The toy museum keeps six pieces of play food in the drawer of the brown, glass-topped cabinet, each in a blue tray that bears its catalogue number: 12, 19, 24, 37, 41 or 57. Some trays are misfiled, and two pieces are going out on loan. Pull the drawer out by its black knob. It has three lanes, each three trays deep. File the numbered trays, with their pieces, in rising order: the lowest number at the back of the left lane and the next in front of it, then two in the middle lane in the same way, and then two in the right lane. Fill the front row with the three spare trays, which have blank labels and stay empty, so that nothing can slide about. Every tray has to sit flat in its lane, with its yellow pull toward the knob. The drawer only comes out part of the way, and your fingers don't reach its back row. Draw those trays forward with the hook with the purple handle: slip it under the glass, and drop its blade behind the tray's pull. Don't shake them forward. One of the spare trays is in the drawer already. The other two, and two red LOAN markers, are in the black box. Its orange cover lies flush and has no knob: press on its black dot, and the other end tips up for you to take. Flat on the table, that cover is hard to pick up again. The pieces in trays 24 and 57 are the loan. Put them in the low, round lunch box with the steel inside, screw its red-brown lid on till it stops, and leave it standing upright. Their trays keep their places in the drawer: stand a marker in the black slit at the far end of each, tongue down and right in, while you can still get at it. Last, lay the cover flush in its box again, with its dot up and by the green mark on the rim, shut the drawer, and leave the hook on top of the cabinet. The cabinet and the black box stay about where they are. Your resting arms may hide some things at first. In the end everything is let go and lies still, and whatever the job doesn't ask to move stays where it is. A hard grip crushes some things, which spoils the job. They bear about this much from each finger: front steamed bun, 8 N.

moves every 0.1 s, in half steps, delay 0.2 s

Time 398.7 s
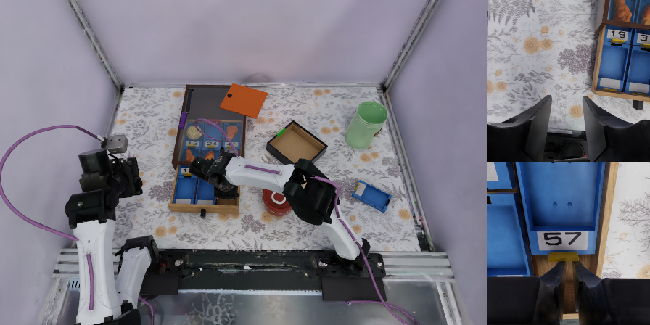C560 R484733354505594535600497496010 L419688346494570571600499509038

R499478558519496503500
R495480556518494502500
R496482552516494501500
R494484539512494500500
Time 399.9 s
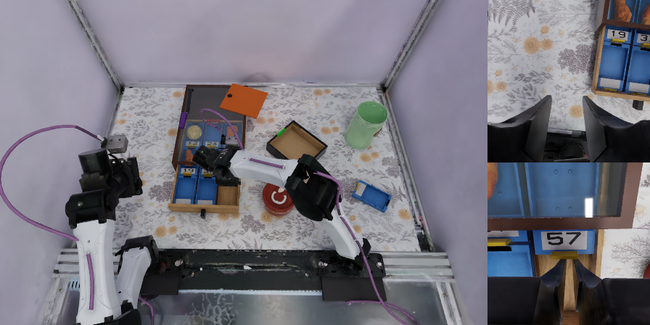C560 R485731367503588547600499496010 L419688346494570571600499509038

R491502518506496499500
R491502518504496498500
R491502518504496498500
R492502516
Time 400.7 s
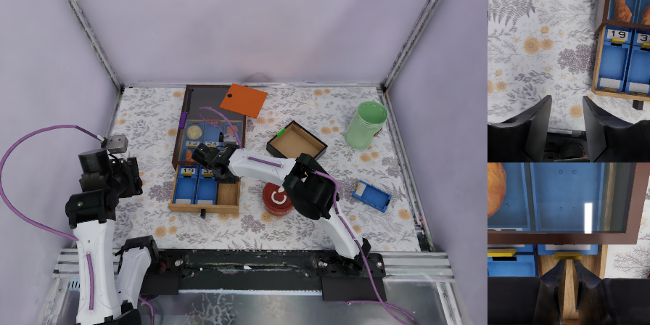C560 R484731370503587550600498498010 L419688346494570571600499509038

hold
R497480493
R497462489
R507430478500504500500
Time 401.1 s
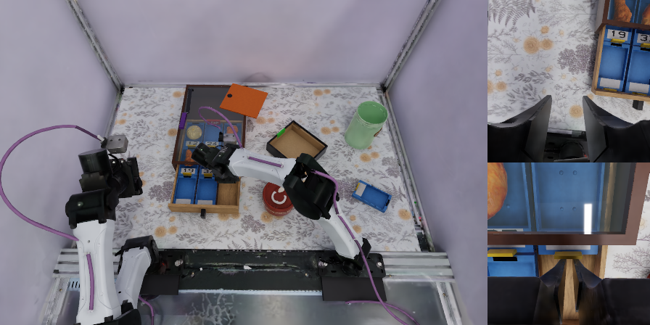C560 R484731370503587550600498498010 L419688346494570571600499509038

R522406469498508499500
R556418467496524500519
R582428467496540502519
R574446473498536503514
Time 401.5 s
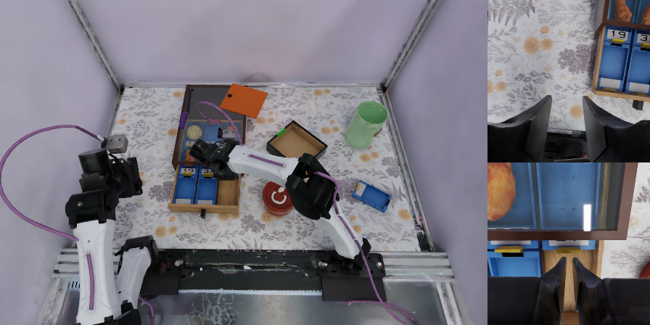C560 R484725370504586550600497496012 L419688346494570571600499509038

R588470473497542501515
R599490477496548500514
R587498479494542498510
R591490479496544500510
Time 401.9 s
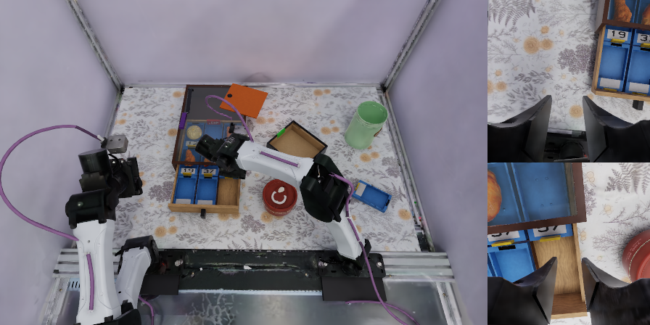C560 R492718368510586550598500482036 L419688346494570571600499509038

R593484480498548503509
R578486478499540502507
R587484479498544503505
R591486479498548503500
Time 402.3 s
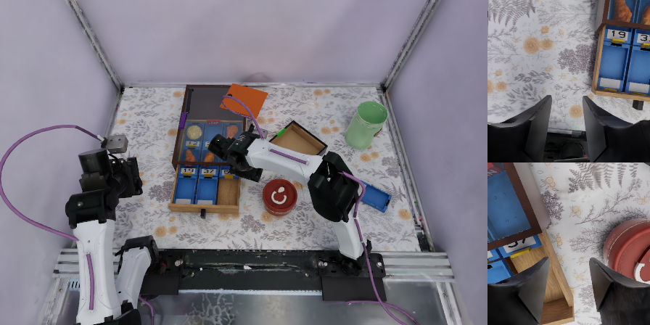C560 R504719368519587545593499463050 L419688346494570571600499509038

R582492476496540500500
R590490474496544500500
R593492473496546502500
R580494470496540500500
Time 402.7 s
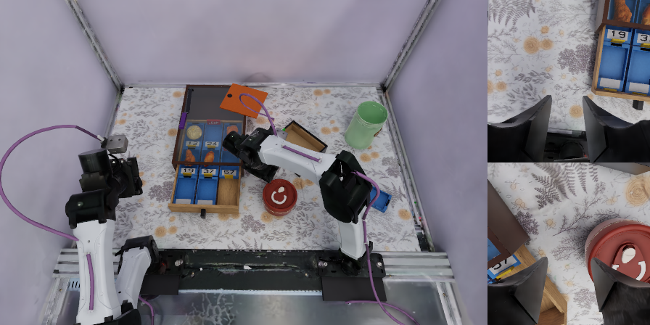C560 R514718369527587541584500445054 L419688346494570571600499509038

R586492469494542501500
R589492471494546501500
R580496467493540500500
R586496464493544500500
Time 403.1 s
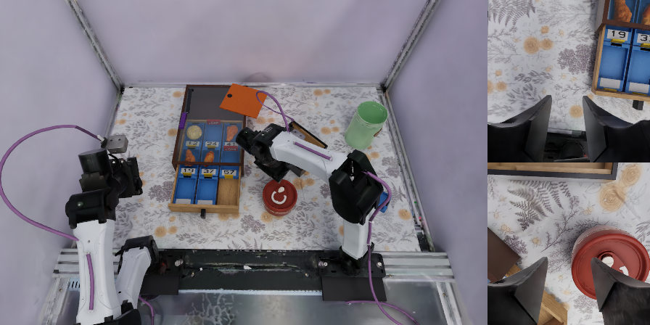C560 R524717369533588536572501431054 L419688346494570571600499509038

R589496464493546503500
R575498460492538502500
R579496460491542504500
R581498461492546505500
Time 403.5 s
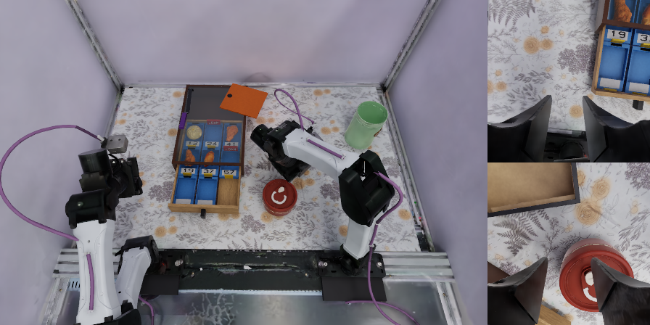C560 R536717369539587529557502418054 L419688346494570571600499509038

R570502457491538504500
R576502454488542504500
R578500455490546505500
R562502454490538505500
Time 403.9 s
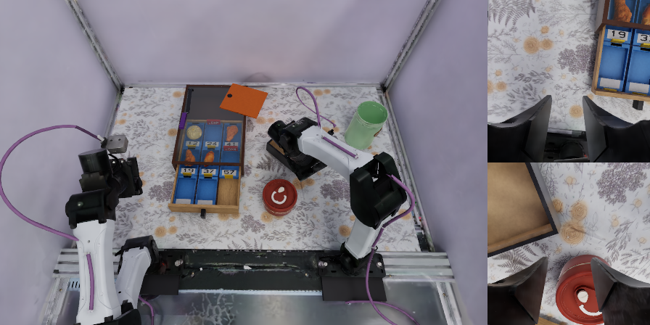C560 R548716369543588522541503409054 L419688346494570571600499509038

R570504452489542507500
R573502452489544507500
R559504452489536507500
R568506453489542507500
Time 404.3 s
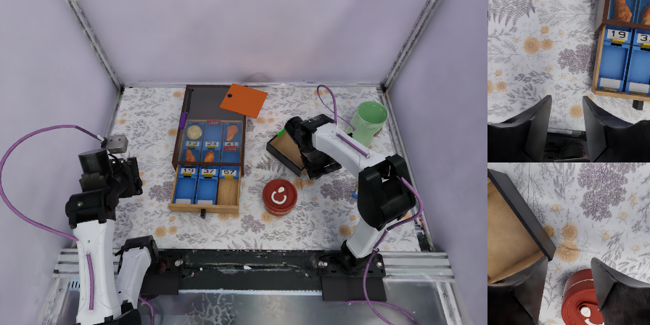C560 R558716369545588514523504403054 L419688346494570571600499509038

R569510451489544507500
R553510450489536507500
R561514451490540508500
R563516452490542508500
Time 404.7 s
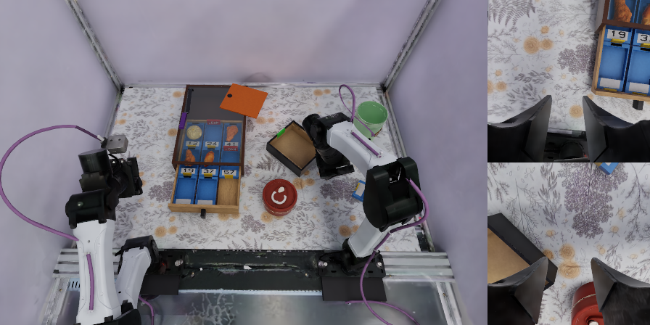C560 R570716368546589505504504400054 L419688346494570571600499509038

R548516454492536509500
R553522460494540510500
R552528462495542511500
R540526466495536511500
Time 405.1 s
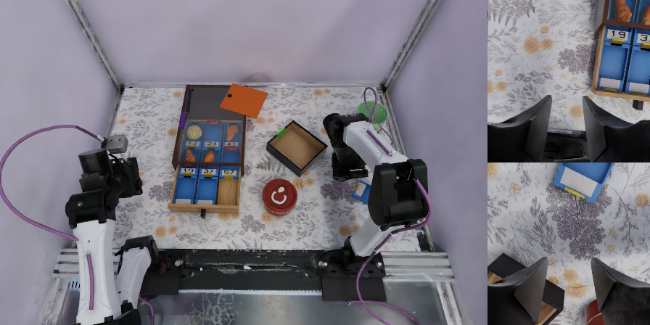C560 R582718366545589495485502401054 L419688346494570571600499509038

R540528466496536510500
R529530469495532508500
R523536467494530510500
R520536468494528510500
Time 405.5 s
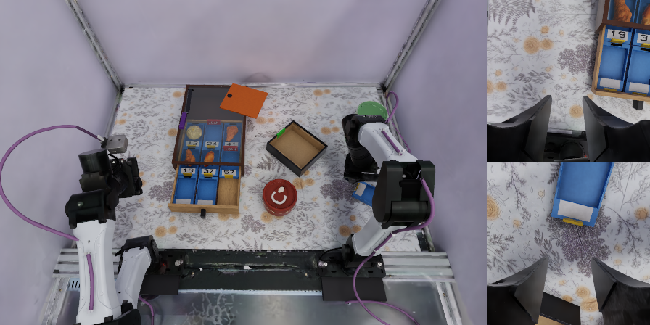C560 R591720365543590489468504405054 L419688346494570571600499509038

R513534468491522511500
R503530469491518511500
R498528470491516511500
R498526470492516509500
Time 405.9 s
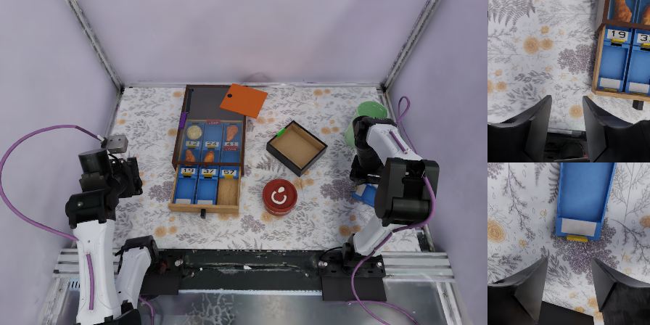C560 R597723365541590485458504410054 L419688346494570571600499509038

R496526469492516509500
R499526468491516511500
R498528466491516511500
R492526467491514511500
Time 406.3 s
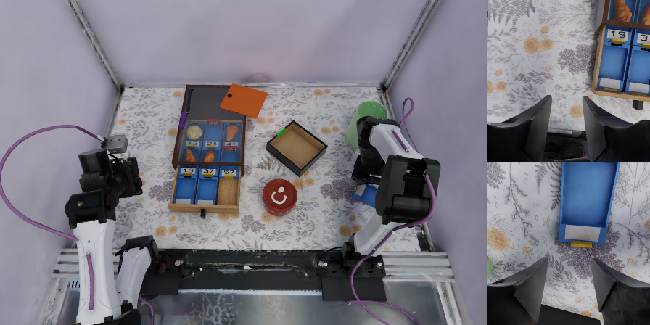C560 R600724365540590484454505411054 L419688346494570571600499509038

R485522467491510511500
R480520468489508510500
R480520468489508510500
R480520468489508510500
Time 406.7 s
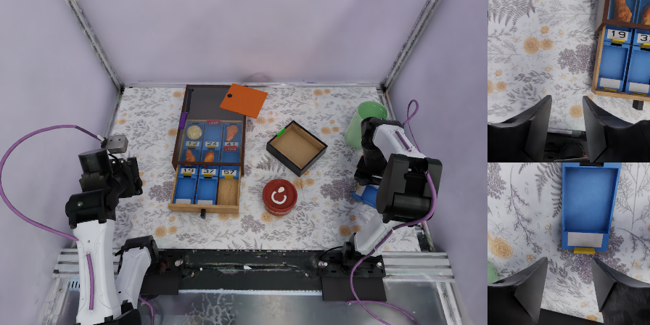C560 R602725365539590483451505413054 L419688346494570571600499509038

R481518467489508510500
R481514469492506509500
R486508477493504507500
R491502485495502504500
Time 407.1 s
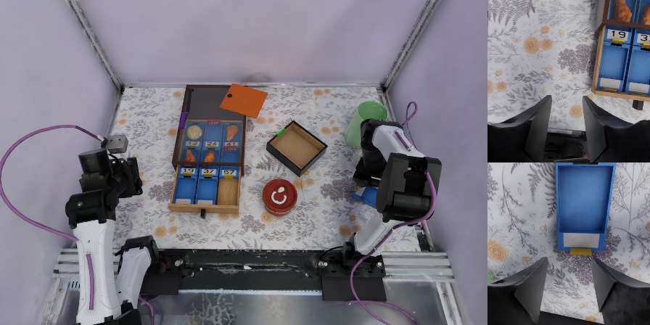C560 R601727363537591481449503414054 L419688346494570571600499509038

R495498492
R500498496
R501498498
hold
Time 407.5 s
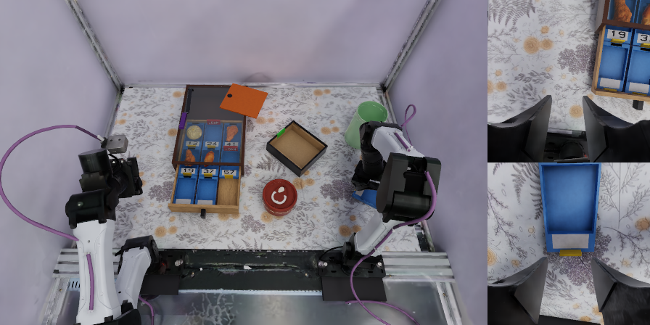C560 R599728361534591478447499415054 L419688346494570571600499509038

hold
R499510502
R496520502
R498522503500498500500
R498524511
R498524515
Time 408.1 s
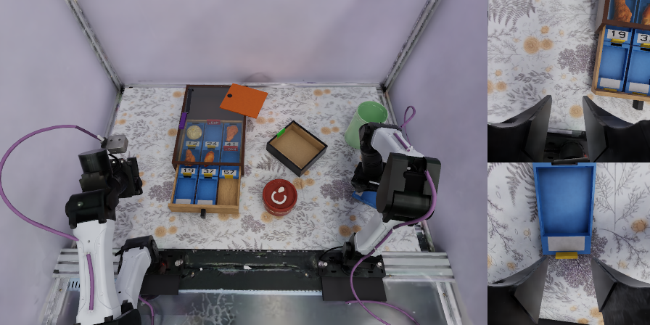C560 R599729359534591476447498415054 L419688346494570571600499509038

R499526513
R499526513
R498526515
R498526515
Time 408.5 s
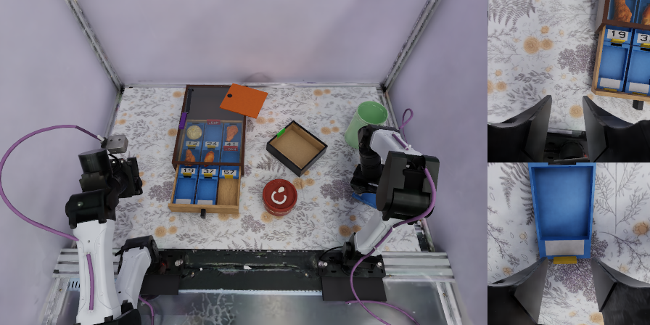C560 R599731359534591476447497415054 L419688346494570571600499509038

R498520515
R498514515
R498508515
R499508513
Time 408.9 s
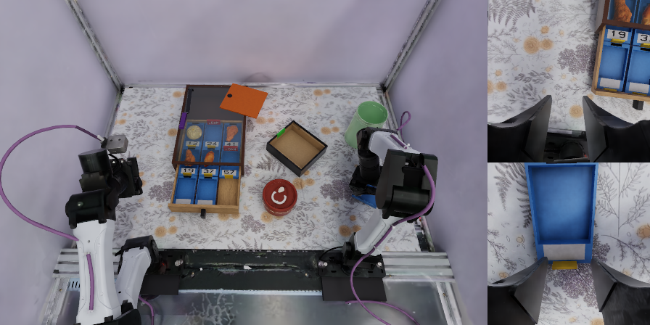C560 R599734359534591476447497415054 L419688346494570571600499509038

R497508512
R498506511
R497504508
R498502503
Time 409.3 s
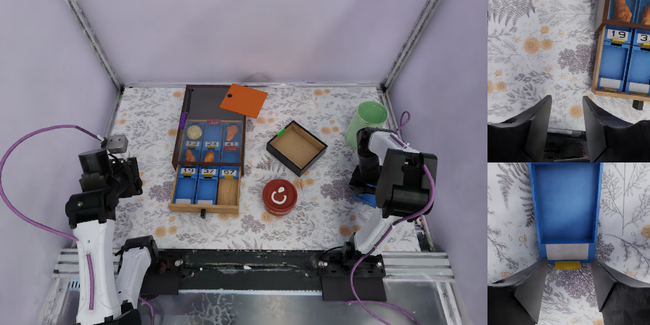C560 R599735360534591477447498415054 L419688346494570571600499509038

hold
hold
hold
hold
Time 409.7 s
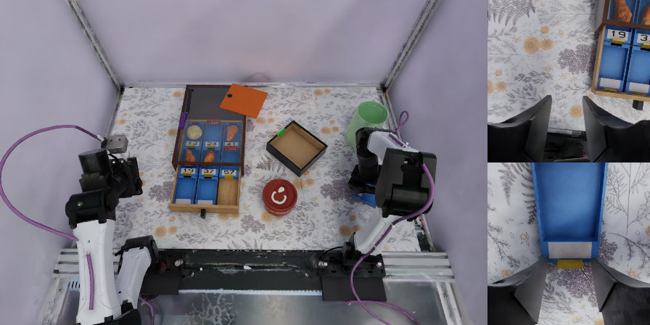C560 R599735361534591478447499415054 L419688346494570571600499509038

R499500497500500500460
R501498498500500500460
R500498500500500500460
R500498500500498500472
R500498500500498500472
